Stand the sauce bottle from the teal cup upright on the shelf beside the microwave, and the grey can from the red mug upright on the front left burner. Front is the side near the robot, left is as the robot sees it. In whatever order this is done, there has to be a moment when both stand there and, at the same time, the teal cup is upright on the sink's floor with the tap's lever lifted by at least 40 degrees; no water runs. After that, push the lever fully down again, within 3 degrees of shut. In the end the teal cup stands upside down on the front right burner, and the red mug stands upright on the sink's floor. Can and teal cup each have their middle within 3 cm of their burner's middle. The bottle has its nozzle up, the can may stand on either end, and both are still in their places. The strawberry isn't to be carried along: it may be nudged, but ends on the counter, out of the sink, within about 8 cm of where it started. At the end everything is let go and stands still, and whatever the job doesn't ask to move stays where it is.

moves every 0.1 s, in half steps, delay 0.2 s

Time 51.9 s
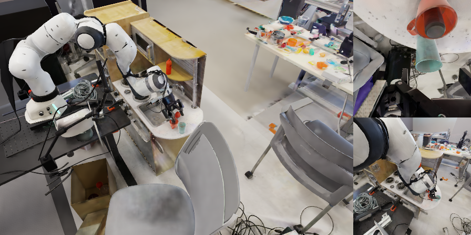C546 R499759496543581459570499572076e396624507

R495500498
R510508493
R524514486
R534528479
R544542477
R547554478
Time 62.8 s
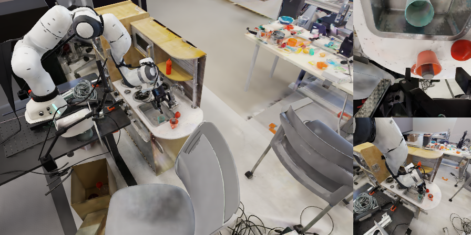C546 R480760514533587463576499565068e391616516

R528508489503488507500
R518512505503492505500
R511516510503494505500
R510516511503496505500
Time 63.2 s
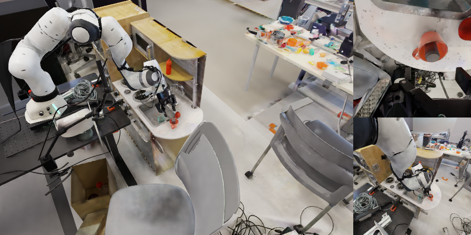C546 R486757506532589468572499569068e393615506

R509518509502496504500
R509518505
R509518505
R509516505
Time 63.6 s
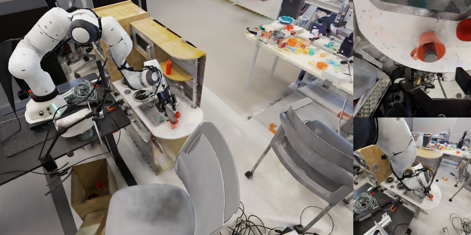C546 R486757507532590469572499570068e393615506

R508514503
R504508500
hold
hold
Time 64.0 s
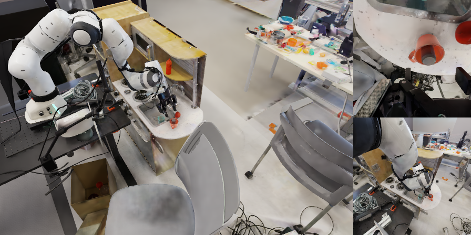C546 R487759508531590470571500571068e394617505

R498496501
R498496501
R497496499
R497496499
R497496499
R497496499
R497496499
R497496499
R497496499
R497496499
R497496499
R497496499
R497496499
R497496499
R497496499
R497496499
R497496499
R496498497
R496498497
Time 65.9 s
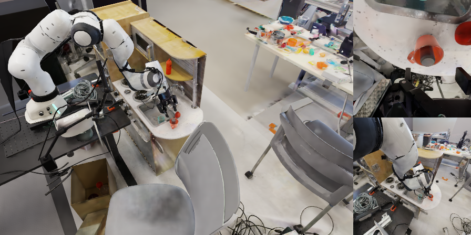C546 R488759508531590470571500571068e394617505

R496500497
R495500498
R506514495500500500488
R516526492500500500488
R523540489500500500488
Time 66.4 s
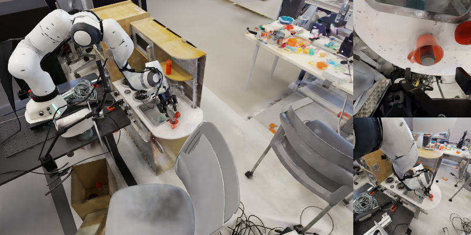C546 R487759508531590469571500571068e394617505

R527554487
R532562487
R536566487
R536560492
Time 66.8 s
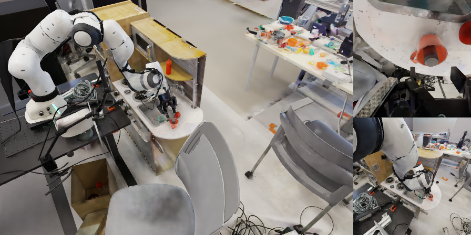C546 R487761506530590468571501570056e395619505

R535552494
R523540498
R513532500
R512526501
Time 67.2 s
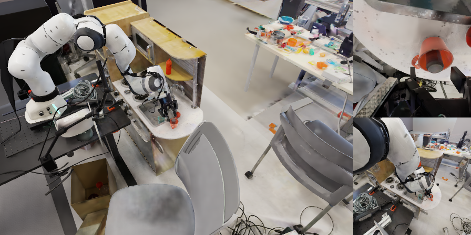C546 R489766504529590468572502570056e396623505

R512522503
R513522505
R513522505
R514522507
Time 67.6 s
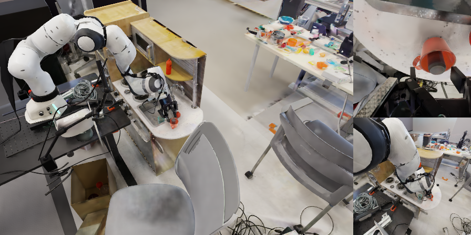C546 R488766504529590467572502570056e397624505

R514522507
R513522505
R512518503
R512512503
R510504502
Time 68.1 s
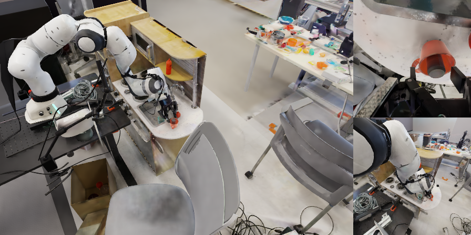C546 R489769504530590469571501570056e397626505

R507498501
R504494498
R499494498
R497496499
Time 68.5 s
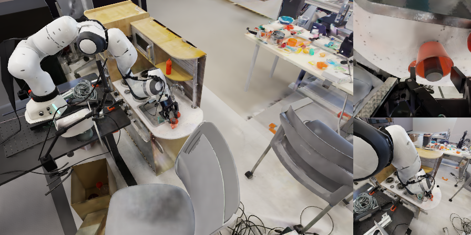C546 R490770505531590470570500571056e398628505

R495496498
R495496498
R495496498
R495496498
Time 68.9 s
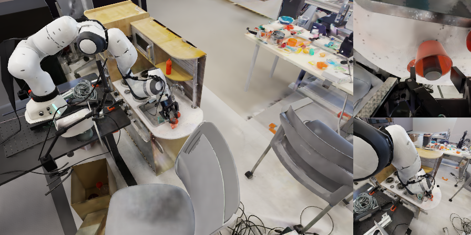C546 R491770505531590470570500571056e398628505

R495496498
R495496498
R495496498
R495496498
R495496498
R495496498
R495496498
R496496500
R497496499
hold
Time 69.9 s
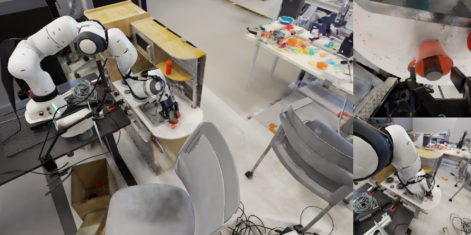C546 R490770504531590470571500571056e398627505

hold
hold
hold
hold
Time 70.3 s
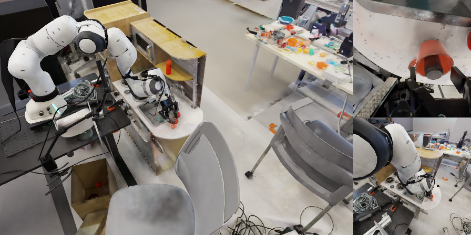C546 R490769504531590470571500571056e397627505

hold
R500502500500500500460
R500502500500500500460
R500502500500500500460
R500502500500500500460
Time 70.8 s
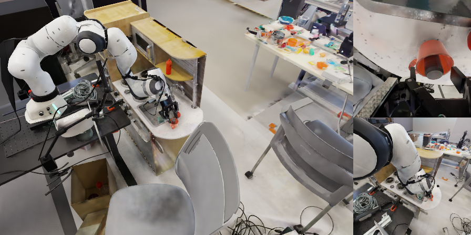C546 R490769504531590470571500571049e397627505

R500502500500500500473
R501502502500500500474
R500502500500500500474
hold
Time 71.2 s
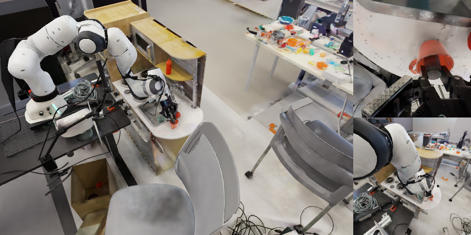C546 R490769504531590470571500571026e397626505

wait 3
R496490500
R491478500
R491460500
R491440500
R491420504
R486408509499496503490
R461416548499482503490
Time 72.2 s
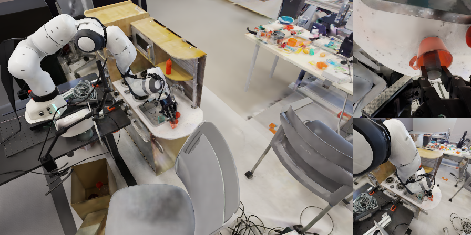C546 R490764504532590470571499571026e396622505

R434430585498466505490
R410456623498454505490
R398474644500448504490
R395488647501446502490
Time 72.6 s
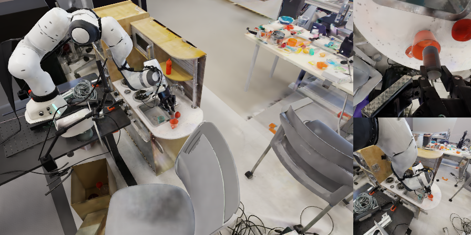C546 R485754513535590473561500579026e392613508

R398492644500446500490
R400494638500444500490
R402492635500444500490
R402488635500444500490
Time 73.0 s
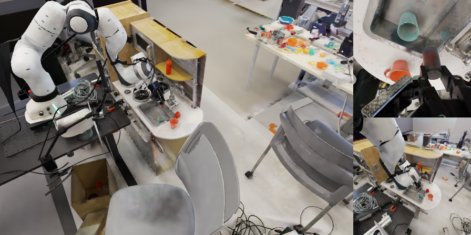C546 R469755536540590484536500593026e386608517

R402486635500444500490
R402484635499444498490
R402484638499444498490
R398484639502442499490
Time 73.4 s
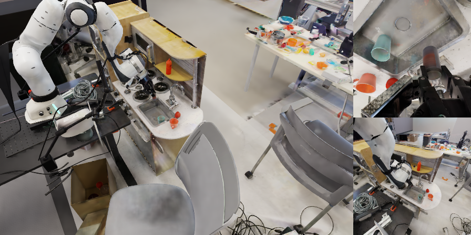C546 R453755557543590497507501600026e381606526

R396484640502442499490
R396484636502442499490
R396482636499442498490
R395482634499440498490
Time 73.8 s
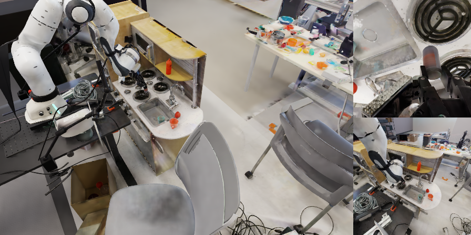C546 R437755578541591511476499597026e378604532

R394480635498438496490
R392484636498436496490
R394490635500436496490
R404508628500440496490
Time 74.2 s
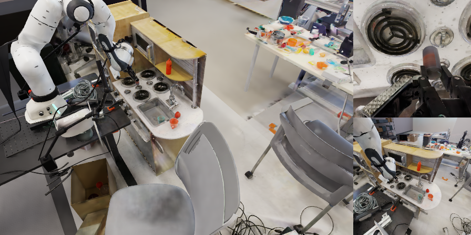C546 R419754598535591522449499586026e374604536

R412526622500444496490
R444548595501458497490
R468568573499470498490
R492574548500482500490
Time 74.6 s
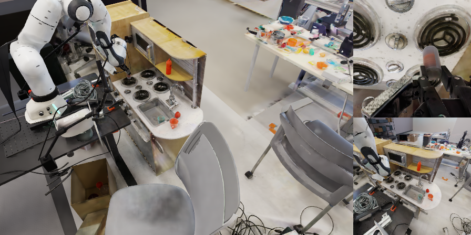C546 R404754613529590531427500569026e373606540

R505572533500490500490
R510556526502494499490
R512542525
R512526525
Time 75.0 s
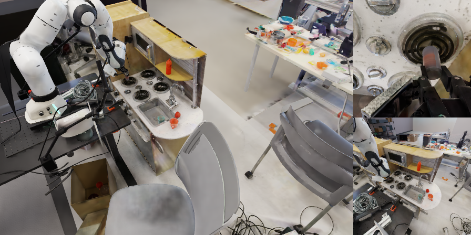C546 R401762616527591532423501564026e375612543

R511516523
R509510524
R508510523
R508510523
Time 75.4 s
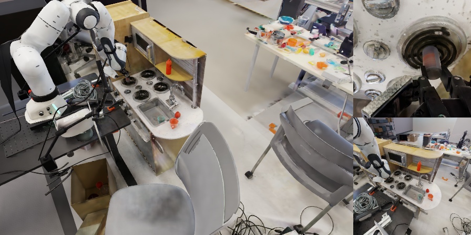C546 R402765616527591533423500564026e376615543

R508510521
R507510519
R506510513
R503508505
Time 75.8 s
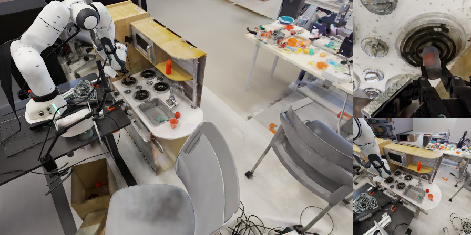C546 R402765618528590534423500563026e377616543

R501504502
R498504496
R498504496
R498504496
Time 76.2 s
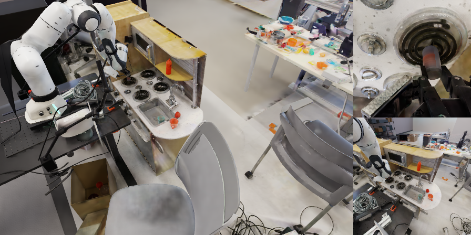C546 R403765619527590534422500563027e377617543

R496504497498500501540
R498504496498500501540
R498504496498500501540
R498502496498500501534
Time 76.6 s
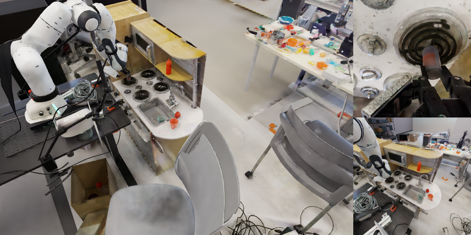C546 R403765619527590534422500563030e377617543

R502498499500502500523
R504492500500502500511
R504490500
R503490501
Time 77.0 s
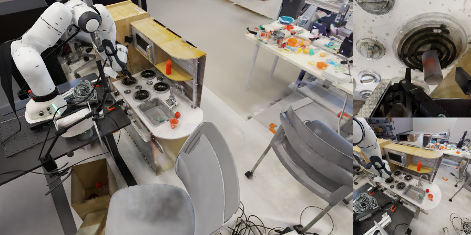C546 R402767619527590534422500562068e378618543

R502492499
R499492498
R499492498
R497492499
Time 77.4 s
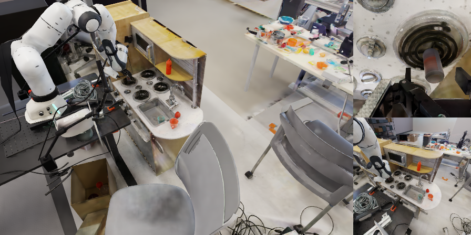C546 R403767619527590534422500563068e378618543

R497492499
R490480487
R482468475
R482452462
R481436451
R516436431499508498500
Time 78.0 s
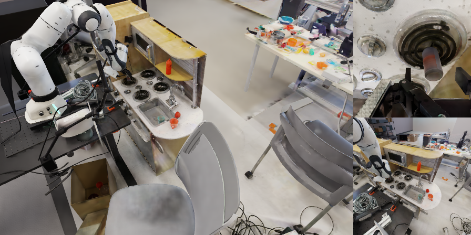C546 R402765618527590534422500563068e377615542

R546442411498512496500
R587460394498518496500
R613476384497522495500
R629492381497520495500
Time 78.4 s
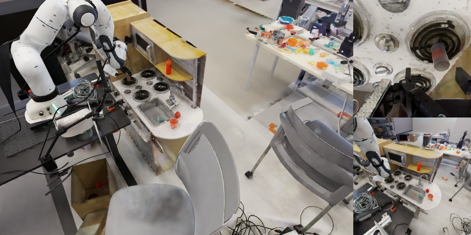C546 R408757610530590531425502566068e377609536

R631502385497518495500
R628510388496516495500
R628512393496514497500
R627520395496512497500
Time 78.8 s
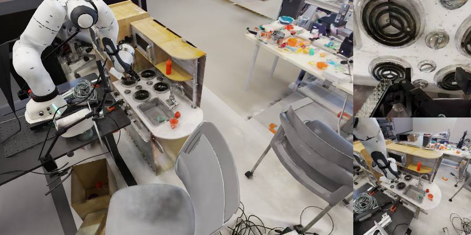C546 R428755591536590525434506575068e382607527

R626528396498510496500
R621540391496506497500
R618552389497504499500
R616560385496500500500
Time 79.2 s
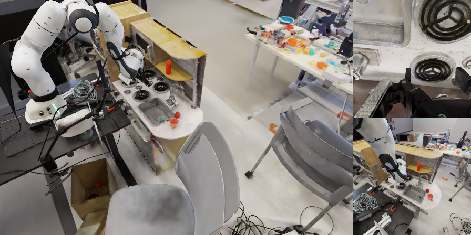C546 R446754576540589520439510579068e386608520

R615564383
R615566383497494499500
R614568382497494499500
R606576401497494499500
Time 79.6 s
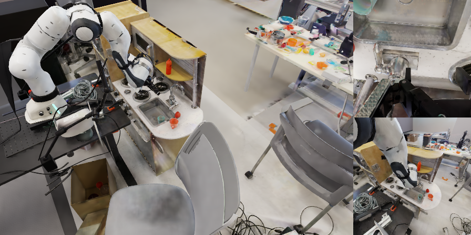C546 R465758554542589516442513580068e392616510

R595584420498494501500
R571588462
R552590493
R535584512
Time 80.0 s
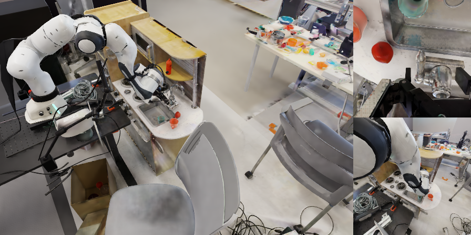C546 R480764538542589514441516579068e397626504

R524576517
R516564515
R512552507
R507542501
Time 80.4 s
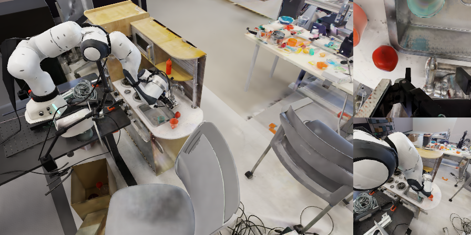C546 R484771539542589515440515579068e399636506

R503534496
R500532496
R496530495
R496530495
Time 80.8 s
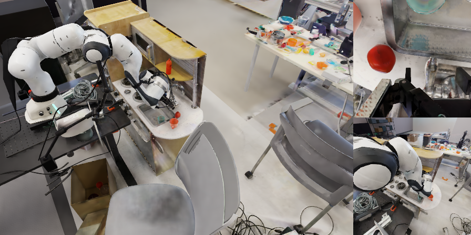C546 R485773541543589515440515578068e400640507

R494532496
R496530495
R497522499
R500512500
